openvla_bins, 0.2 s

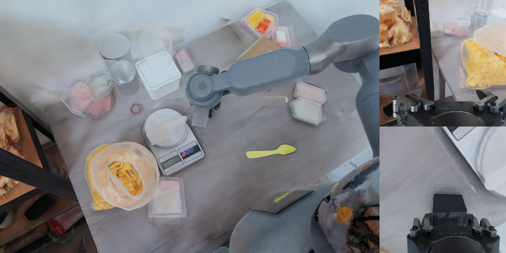R 56 -76 1013, 7 5 100, -98 -17 7, 56. L -344 311 788, -12 -52 85, 99 -13 5, 103. Camera 951, 0 -37 -93

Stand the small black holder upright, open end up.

128 128 131 129 128 127 102 128 128 128 128 128 128 255
